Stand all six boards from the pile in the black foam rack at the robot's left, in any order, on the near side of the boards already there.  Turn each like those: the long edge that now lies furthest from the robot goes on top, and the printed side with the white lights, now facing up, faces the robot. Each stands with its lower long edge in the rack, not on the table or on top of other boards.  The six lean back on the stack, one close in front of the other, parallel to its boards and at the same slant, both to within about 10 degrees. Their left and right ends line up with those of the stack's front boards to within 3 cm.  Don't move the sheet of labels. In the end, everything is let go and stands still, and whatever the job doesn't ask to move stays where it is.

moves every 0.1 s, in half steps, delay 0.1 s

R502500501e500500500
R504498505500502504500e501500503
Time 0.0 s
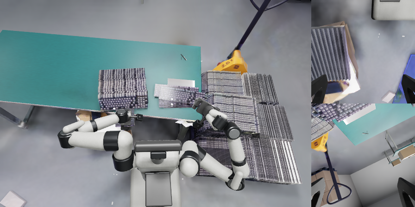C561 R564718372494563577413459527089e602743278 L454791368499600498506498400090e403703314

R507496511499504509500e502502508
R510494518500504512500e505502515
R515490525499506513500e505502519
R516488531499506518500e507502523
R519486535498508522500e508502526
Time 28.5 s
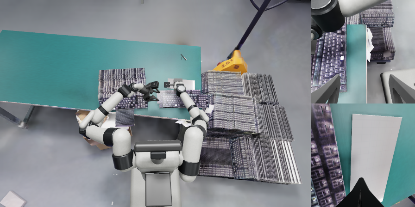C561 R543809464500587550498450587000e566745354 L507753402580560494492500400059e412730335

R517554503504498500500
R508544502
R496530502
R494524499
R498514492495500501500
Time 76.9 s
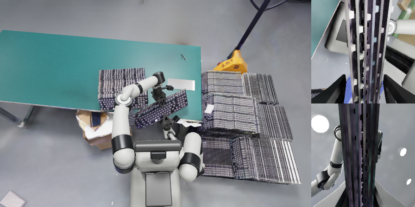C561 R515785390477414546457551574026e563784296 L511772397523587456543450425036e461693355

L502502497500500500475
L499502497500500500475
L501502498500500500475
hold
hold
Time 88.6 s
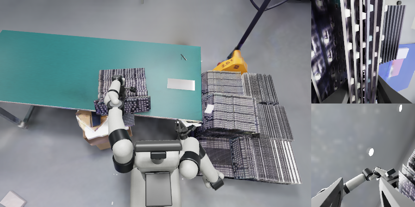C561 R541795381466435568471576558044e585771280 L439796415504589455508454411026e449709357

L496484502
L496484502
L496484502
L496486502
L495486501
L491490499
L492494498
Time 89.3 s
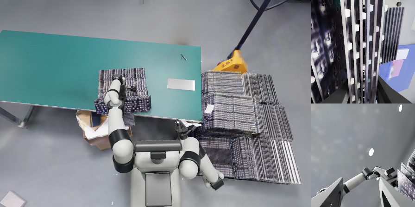C561 R541795381466435568471576558044e585771280 L440795416505589455508455411026e450709357

L495498497
L494498499
L496500500
hold
hold
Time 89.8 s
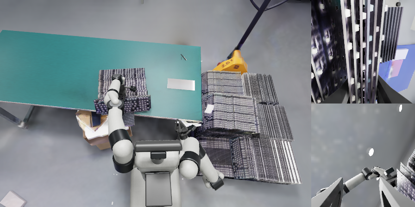C561 R541795381466435568471576558044e585771280 L440794415505589455509454411026e449709357

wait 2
L499504497
L499508497
L499512497
L500516496
L499514497
L500512500
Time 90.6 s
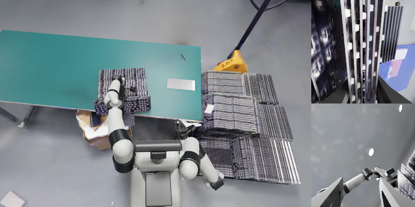C561 R541795381466435568471576558044e585771280 L439795415505589454509454412026e449709357

L502508501
L499508502
L499506502
L501506503
L501506503
L499506502
L502504501
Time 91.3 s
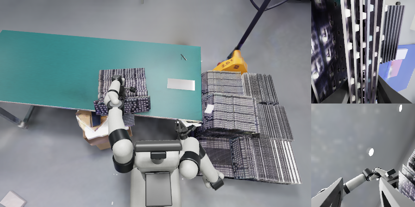C561 R541795381466435568471576558044e585771280 L439796415505589454509454412026e449710357

L502504501
hold
L503504499
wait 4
L501502503501500498514
L502502501501500498508
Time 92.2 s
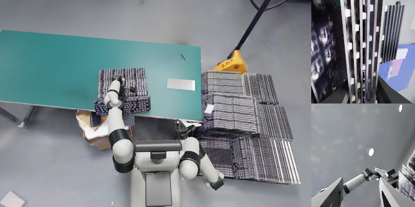C561 R541795381466435568471576558044e585771280 L439796415505589454509454412026e449710357

L500502500500500500507
L500498493
L499500495
L499498495
L501496498500500500500
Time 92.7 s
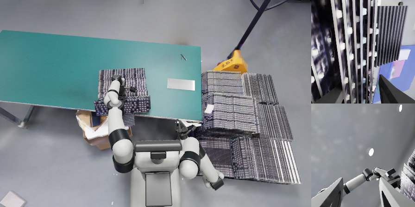C561 R541795381466435568471576558044e585771280 L439796415505589456509455411034e449709357

L499492502
L497480510506498501500
L495472516511498502500
L494466522513500501500
L492468521513500501500
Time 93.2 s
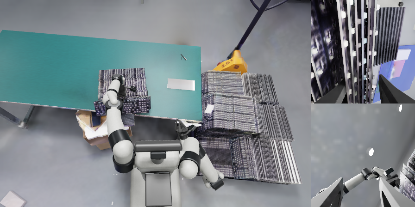C561 R541795381466435568471576558044e585771280 L440794416505590457509456410034e447707356

L493470515512498503500
L494468510514498504500
L492468509513498501500
L492468505513498501500
L493470500512498503500
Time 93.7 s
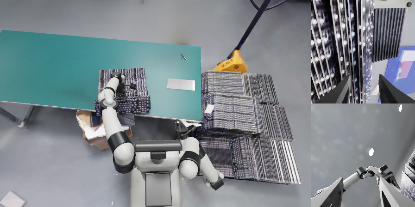C561 R541795381466435568471576558044e585771280 L440786418504594466509465407034e442700352

L495470497512500503500
L496468500513500501500
L493474500511498502500
L498478496511498502504
L508482491509498501500
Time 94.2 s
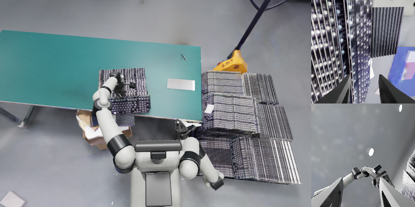C561 R541795381466435568471576558044e585771280 L440780416503596472509472404034e437693348

L513478489509500501500
L510476492511498502500
L508478491511498502500
L507480492509498501500
L508480491508500502507
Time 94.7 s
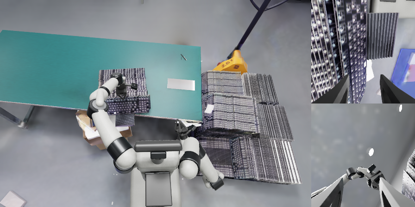C561 R541795381466435568471576558044e585771280 L444776412503597478509478403037e434686342

L512482488508500502507
L514482488509498501505
L513482489509498501500
L511482490508498502500
L512482488508500502500
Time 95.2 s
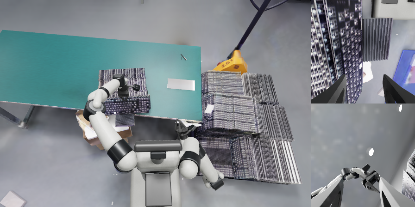C561 R541795381466435568471576558044e585771280 L448772408502598482509482402044e433681338

L514482488509500501500
L509486494507498500500
L507488492506498501506
L509486489508498502506
L516484486509500501500
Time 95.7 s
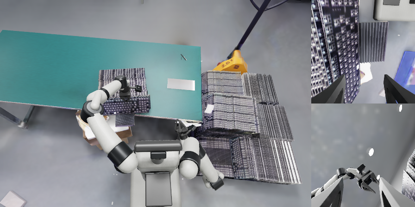C561 R541795381466435568471576558044e585771280 L452768404502599486510486401048e432677334

L515482490509500501500
L512482488508498502500
L513482487508498502500
L514482488507500500500
L513482489507500500507
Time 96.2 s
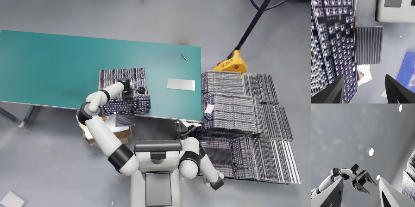C561 R541795381466435568471576558044e585771280 L457765400501599490509490401049e432673331

L511484490508498502507
L513484489508498502500
L514484488509498501500
L514484488509498501500
L513482487509498501500
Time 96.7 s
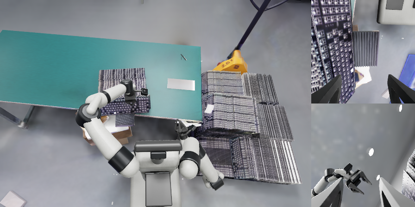C561 R541795381466435568471576558044e585771280 L462761396501600494509494401056e432669327

L513484489508500502500
L512484488506500501500
L512484488507500500500
L514482488509498501500
L507488497506498501500
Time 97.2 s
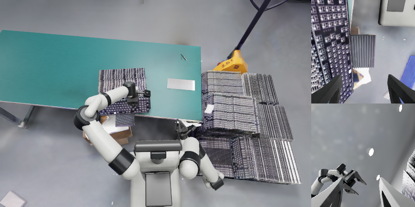C561 R541795381466435568471576558044e585771280 L466757392501600499509498400056e432666323

L501494503
L499498506
L499498506
L497498505
L497498505
L500498504
L500498504
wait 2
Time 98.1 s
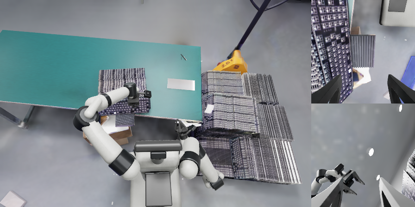C561 R541795381466435568471576558044e585771280 L467756391500600500510500400056e432666322

hold
hold
hold
hold
hold
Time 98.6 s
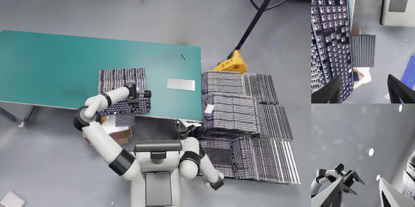C561 R541795381466435568471576558044e585771280 L467756391500600500510500400056e432666322

hold
hold
hold
hold
hold
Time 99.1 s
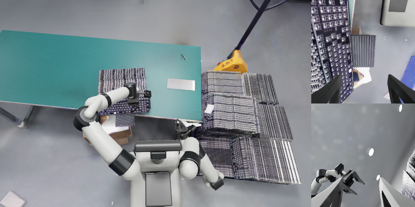C561 R541795381466435568471576558044e585771280 L467756391500600500510500400056e432666322

done
